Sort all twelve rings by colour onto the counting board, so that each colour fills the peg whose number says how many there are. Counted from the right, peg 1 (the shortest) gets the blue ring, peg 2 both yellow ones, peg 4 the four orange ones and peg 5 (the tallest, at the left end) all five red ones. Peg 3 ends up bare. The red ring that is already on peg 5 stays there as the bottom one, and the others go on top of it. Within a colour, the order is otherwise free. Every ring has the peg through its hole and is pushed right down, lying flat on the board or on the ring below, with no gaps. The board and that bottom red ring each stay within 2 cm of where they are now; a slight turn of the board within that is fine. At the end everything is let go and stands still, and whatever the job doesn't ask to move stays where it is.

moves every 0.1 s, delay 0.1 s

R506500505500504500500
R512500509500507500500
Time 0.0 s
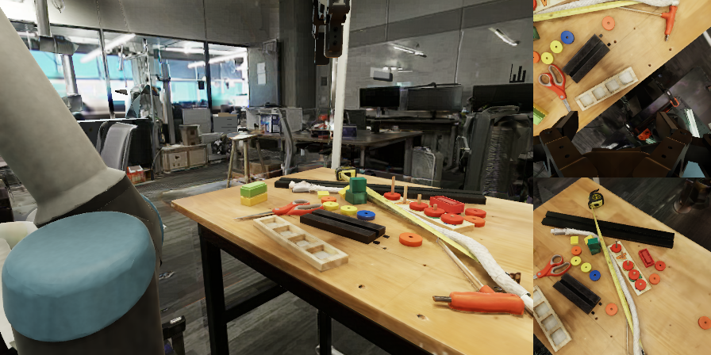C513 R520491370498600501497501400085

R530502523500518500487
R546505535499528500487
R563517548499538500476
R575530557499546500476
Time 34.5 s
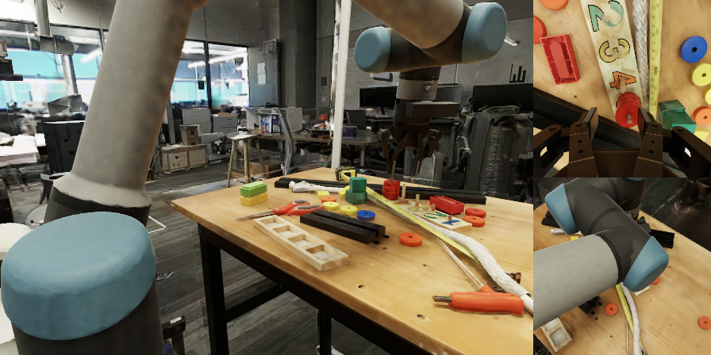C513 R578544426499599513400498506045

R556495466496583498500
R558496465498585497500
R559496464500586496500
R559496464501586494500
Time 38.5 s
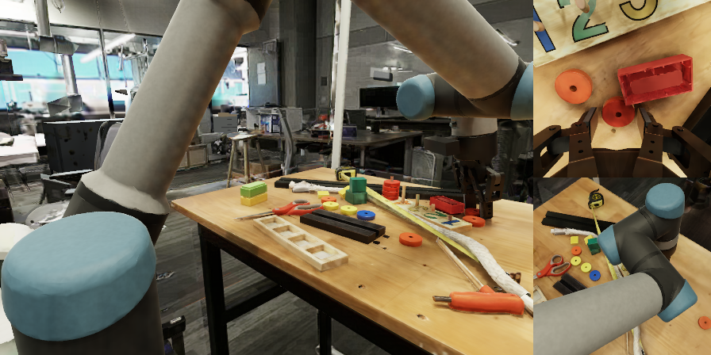C513 R607562408517599499503500600045

R500498500500500500477
hold
R500490500500500500486
R500483500500500500488
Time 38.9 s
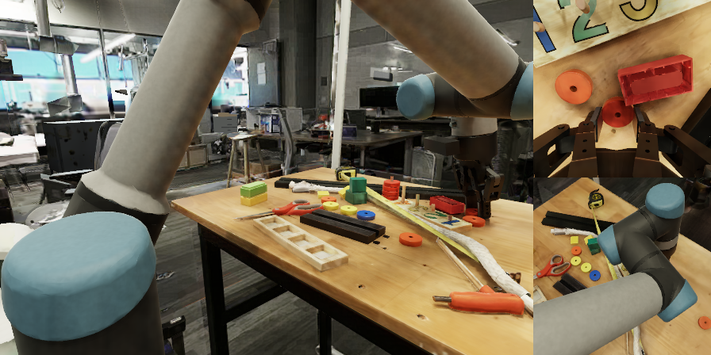C513 R607561408517599499503500600033

R499463501500499500488
R499445502500497499488
R492440506500487500490
R485439511499477502490
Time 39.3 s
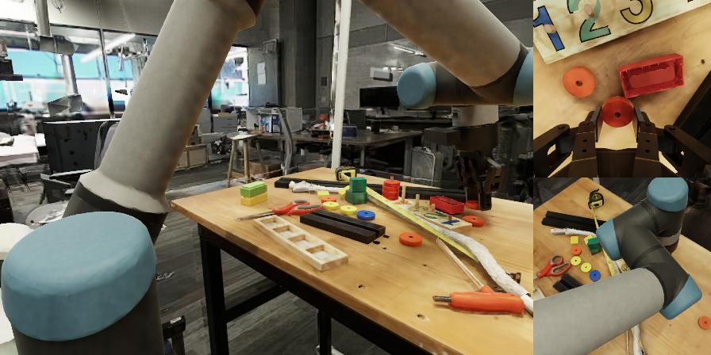C513 R607553408516599499502501600033

R474454519498459503490
R464467525498445505490
R457480530498433505490
R452487533499426505490
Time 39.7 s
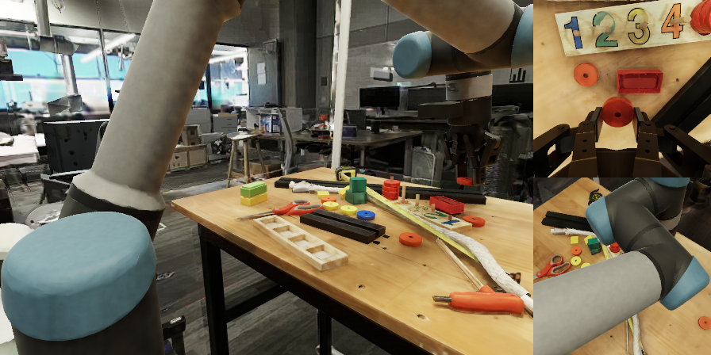C513 R600544412512599502467502594033

R449492535501422504490
R447495536502421503490
R446497536503420502490
R446497536505419500490
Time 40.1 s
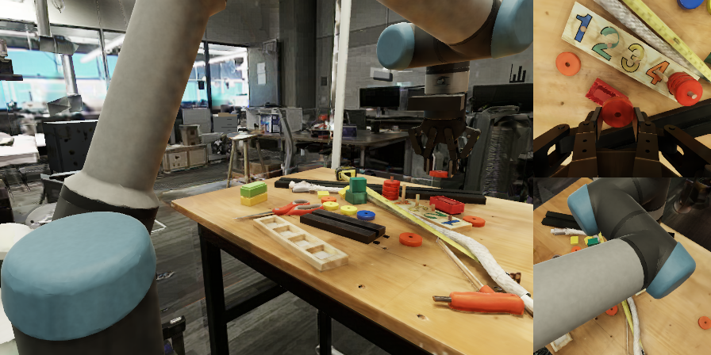C513 R588542421505600508417499555033

R448498535506423499490
R450498533507427499490
R459498526506441498490
R468498521506454499490
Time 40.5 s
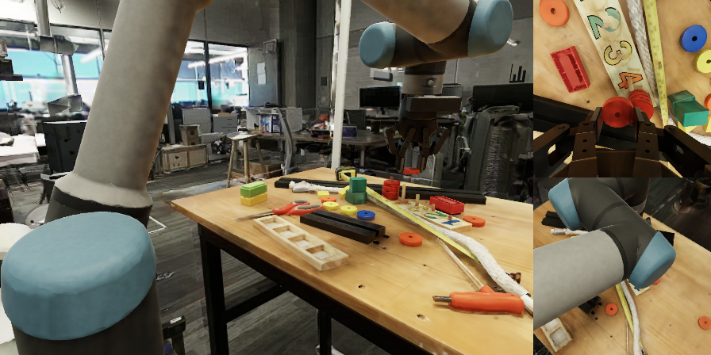C513 R576542429498599514400498495033

R479498513504470499490
R487498508503482499490
R492498504502490499490
R495498502501495499490
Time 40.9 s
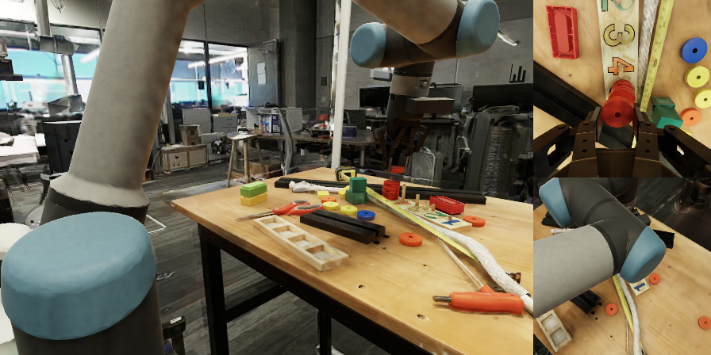C513 R572542432495599516404500471033

R497498501
R498498500
hold
hold
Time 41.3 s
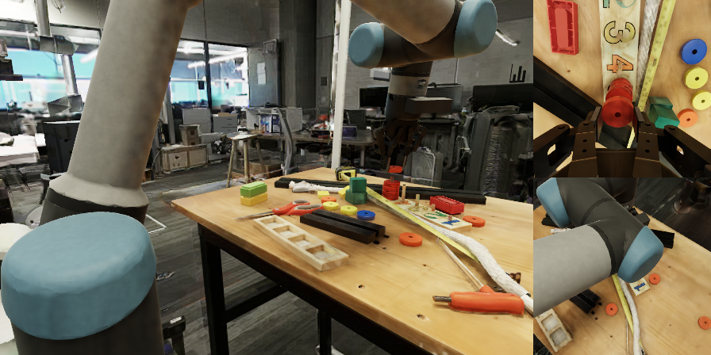C513 R571542432495599516405500469033

hold
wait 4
R499505501
R497509501
R497512500
